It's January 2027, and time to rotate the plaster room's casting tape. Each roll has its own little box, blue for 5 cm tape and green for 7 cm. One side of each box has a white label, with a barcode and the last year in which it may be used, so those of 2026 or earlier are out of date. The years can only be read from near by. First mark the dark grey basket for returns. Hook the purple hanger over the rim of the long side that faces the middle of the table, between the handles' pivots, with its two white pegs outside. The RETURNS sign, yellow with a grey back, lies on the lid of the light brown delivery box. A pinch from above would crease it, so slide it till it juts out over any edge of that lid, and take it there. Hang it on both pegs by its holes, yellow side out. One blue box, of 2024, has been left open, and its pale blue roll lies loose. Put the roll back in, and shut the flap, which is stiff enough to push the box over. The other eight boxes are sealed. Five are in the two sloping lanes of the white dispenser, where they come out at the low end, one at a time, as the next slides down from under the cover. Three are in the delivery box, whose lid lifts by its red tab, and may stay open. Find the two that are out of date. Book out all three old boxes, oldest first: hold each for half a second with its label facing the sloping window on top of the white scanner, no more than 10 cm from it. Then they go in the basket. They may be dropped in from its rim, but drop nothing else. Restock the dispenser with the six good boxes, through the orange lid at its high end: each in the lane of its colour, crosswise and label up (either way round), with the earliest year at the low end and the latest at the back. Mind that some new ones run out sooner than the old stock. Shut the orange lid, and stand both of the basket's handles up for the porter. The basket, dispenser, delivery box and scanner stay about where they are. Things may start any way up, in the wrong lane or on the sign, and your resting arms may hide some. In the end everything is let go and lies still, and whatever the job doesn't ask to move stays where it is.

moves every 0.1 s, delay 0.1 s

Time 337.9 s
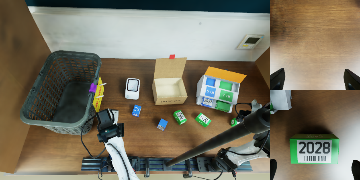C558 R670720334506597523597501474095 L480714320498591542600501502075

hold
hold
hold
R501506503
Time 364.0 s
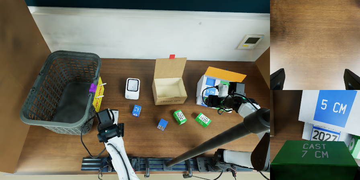C558 R620706359493586551600507502078 L480714320498591542600501502075

R465509485499493503500
R463510485499493503500
R456510483500491503500
R468511486499494502500
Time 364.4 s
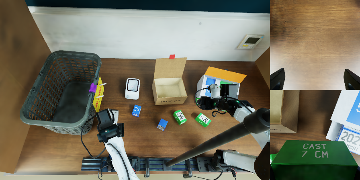C558 R607704357484583554599510514078 L480714320498591542600501502075

R470512485499494501500
R467512485500494501500
R461512482501492501500
R473512485500495500500
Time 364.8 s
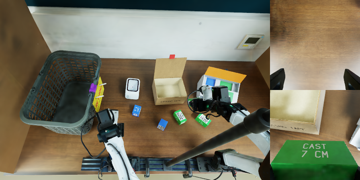C558 R594703355475579556596512526078 L480714320498591542600501502075

R475514485500496499500
R471514485501495499500
R465514482501493500500
R476514485500496499500
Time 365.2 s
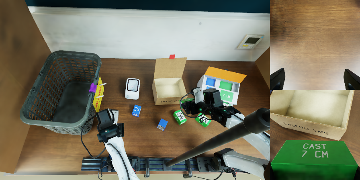C558 R582702353467575557592512537078 L480714320498591542600501502075

R477514485500497500500
R473514484502496500500
R467514481502494501500
R478516484500496499500
